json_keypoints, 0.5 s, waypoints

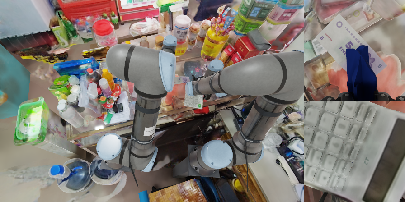R 457 -277 4, 2 -4 -100, 97 24 1, 87. L 561 -11 49, -1 0 -100, 99 -15 -1, 27. Camera -147 47 994, 46 2 -89, 7 -100 1
{"right": {"points": [454.6, -272.4, 123.4, 405.3, -289.9, 2.8, 509.3, -264.5, 4.2]}, "left": {"points": [561.5, -11.8, 169.2, 584.1, -15.0, 49.1, 537.3, -7.9, 49.4]}}

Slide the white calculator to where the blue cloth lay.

{"right": {"points": [428.0, -180.9, 123.2, 374.7, -186.6, 3.2, 481.3, -175.3, 3.2]}, "left": {"points": [560.0, -11.4, 169.6, 570.3, -12.6, 49.6, 550.2, -9.4, 49.6]}}
